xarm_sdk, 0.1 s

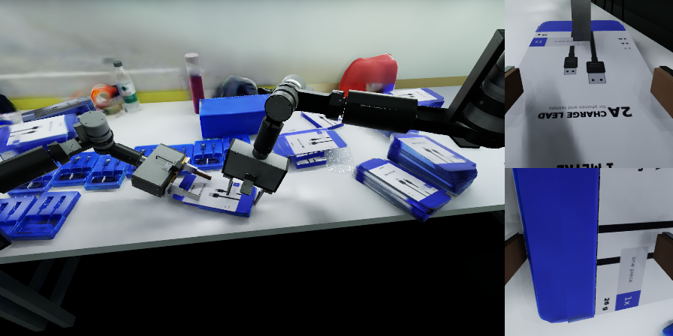R 566 30 30, 6 27 -96, 21 94 28, 73. L 590 146 40, -24 -92 -31, -97 26 -1, 74. Base. Camera 134 2 536, 73 0 -68, 1 -100 0
right.set_servo_cartesian([566.1, 29.9, 30.5, 164.0, 0.2, 167.3])
right.set_gripper_position(838)
left.set_servo_cartesian([590.5, 145.8, 40.2, -178.8, -72.2, -106.2])
left.set_gripper_position(849)
base.move(0.0, 0.0, 0.0)

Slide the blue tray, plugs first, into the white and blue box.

right.set_servo_cartesian([566.1, 29.9, 30.5, 164.1, 0.1, 167.3])
right.set_gripper_position(849)
left.set_servo_cartesian([590.5, 145.9, 40.2, -178.7, -72.2, -106.2])
left.set_gripper_position(850)
